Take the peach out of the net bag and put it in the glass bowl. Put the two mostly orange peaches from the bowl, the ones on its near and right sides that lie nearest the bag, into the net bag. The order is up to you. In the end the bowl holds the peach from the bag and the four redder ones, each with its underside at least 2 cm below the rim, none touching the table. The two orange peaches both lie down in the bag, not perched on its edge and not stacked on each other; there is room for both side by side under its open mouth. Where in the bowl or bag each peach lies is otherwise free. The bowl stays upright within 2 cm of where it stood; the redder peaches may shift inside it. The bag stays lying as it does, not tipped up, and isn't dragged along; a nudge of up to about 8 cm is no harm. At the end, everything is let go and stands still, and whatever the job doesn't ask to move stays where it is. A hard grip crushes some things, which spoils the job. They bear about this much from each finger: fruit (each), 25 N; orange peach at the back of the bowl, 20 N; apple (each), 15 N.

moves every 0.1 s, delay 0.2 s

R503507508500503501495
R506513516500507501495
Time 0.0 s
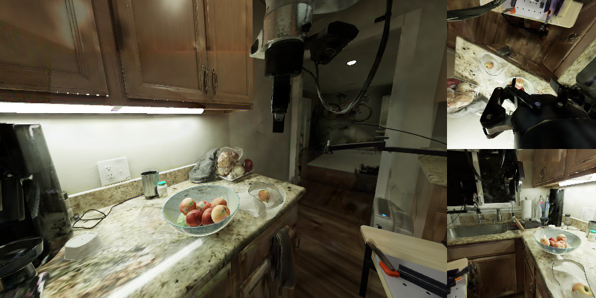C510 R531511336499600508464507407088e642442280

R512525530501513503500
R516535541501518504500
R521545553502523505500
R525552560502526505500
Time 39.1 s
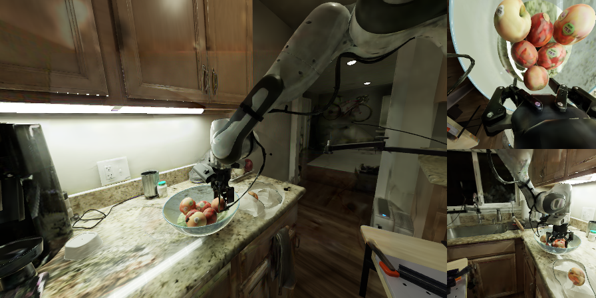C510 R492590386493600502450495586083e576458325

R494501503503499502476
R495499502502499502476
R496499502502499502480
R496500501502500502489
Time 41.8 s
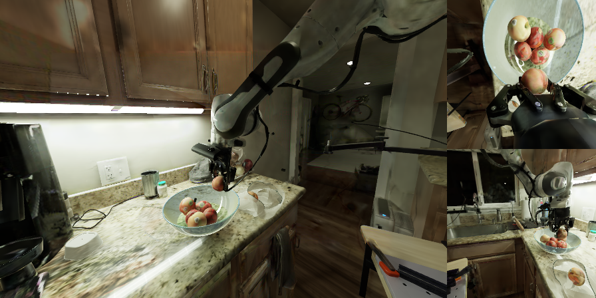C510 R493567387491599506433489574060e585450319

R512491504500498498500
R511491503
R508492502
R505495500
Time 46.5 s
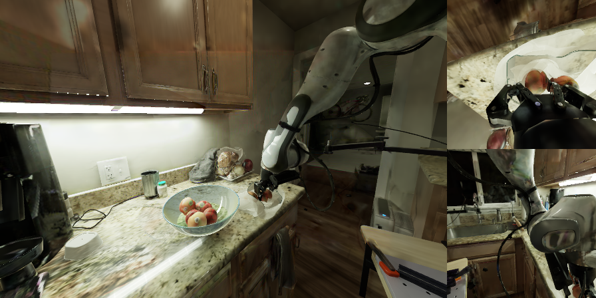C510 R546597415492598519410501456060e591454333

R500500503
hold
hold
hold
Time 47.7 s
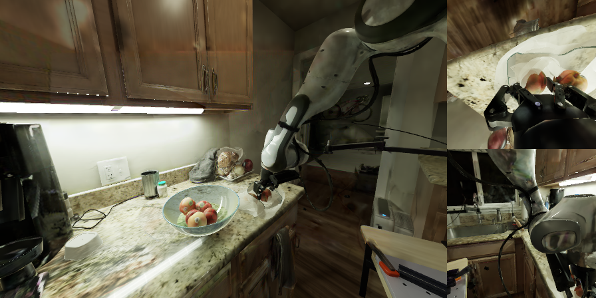C510 R546596417490598520410500457070e592453331

R516429457
R518425456
R519427458
R519439463498502498500
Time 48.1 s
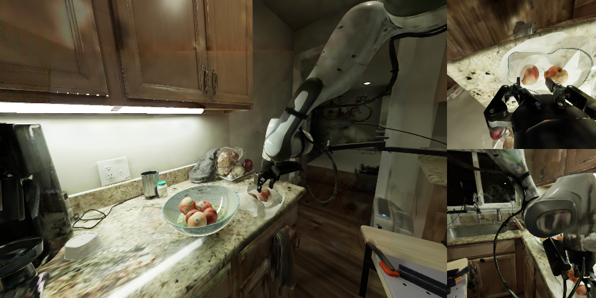C510 R546581412489597520411500455070e599446322

R518451469498502498500
R516470476498502498500
R513485481498502498500
R511495485499502498500
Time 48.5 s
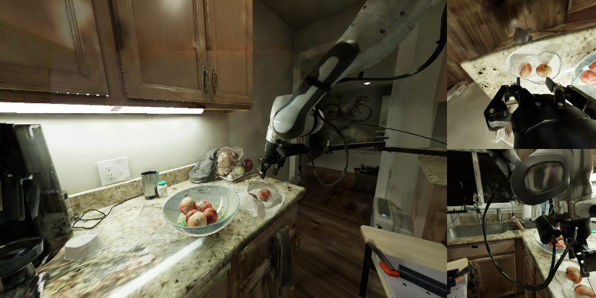C510 R548564405489597520411499455070e609440310

R510500488499502497500
R509500489499502497500
R508499490499502498500
R507498491
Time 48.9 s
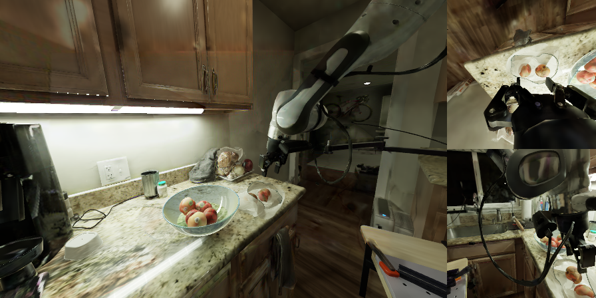C510 R549563404490597520411499455070e611439307

R505497493
R504497496
R502498498
hold
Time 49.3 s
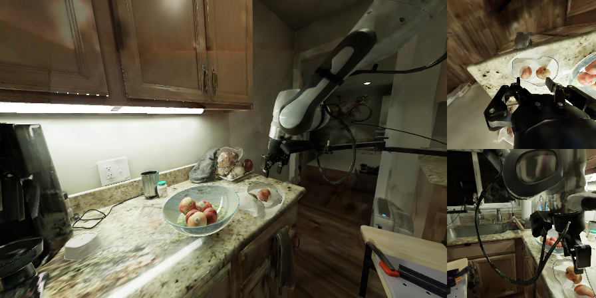C510 R551563402491598519410500457070e612439306

hold
R499501502
R499501502
R499501502
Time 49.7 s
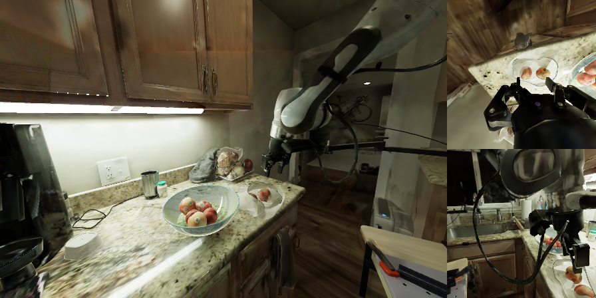C510 R551563401491598519410500457070e613439305

R499501502
R499501502
R499501502
R499501502
R499501502
R499501502
R499501502
R499501502
R499501502
R499501502
R499500502
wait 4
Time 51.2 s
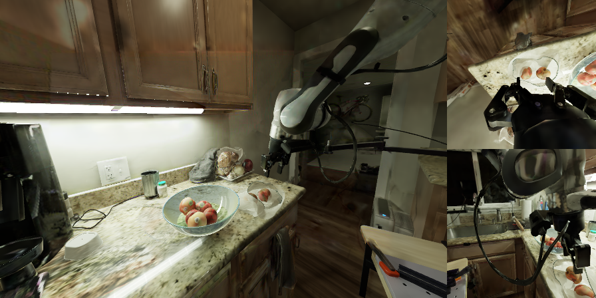C510 R551563402491598519410500457070e613439305

hold
hold
hold
hold
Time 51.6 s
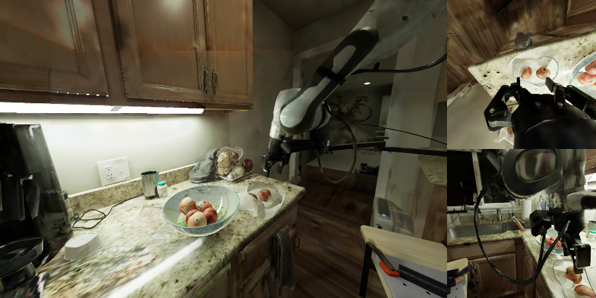C510 R551563402491598519410500457070e613439305

hold
hold
hold
hold
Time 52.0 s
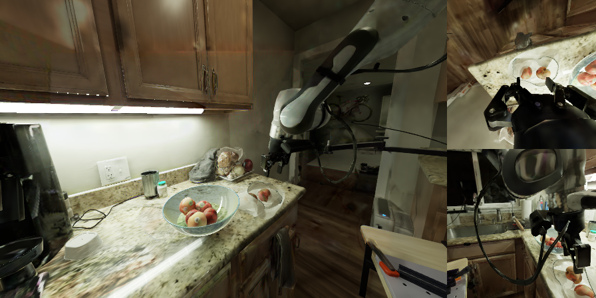C510 R551563402491598519410500457070e613439305

hold
hold
hold
hold
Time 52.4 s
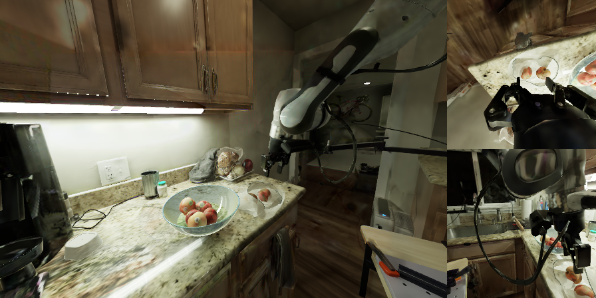C510 R551563402491598519410500457070e613439305

done
